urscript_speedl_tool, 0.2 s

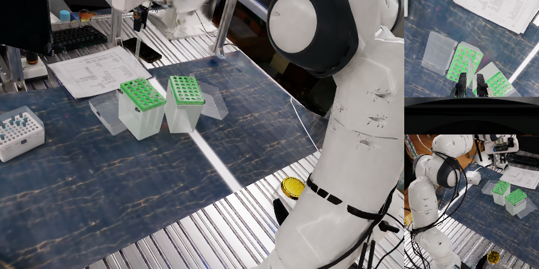R -59 453 824, 2 100 1, 44 -2 90, 14. Camera 774, 16 69 71, 97 -23 0

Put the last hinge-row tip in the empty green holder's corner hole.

speedl(in_tool([-0.082, 0.099, -0.006, -0.03, 0.02, -0.06]), a=5)
rq_move(229)
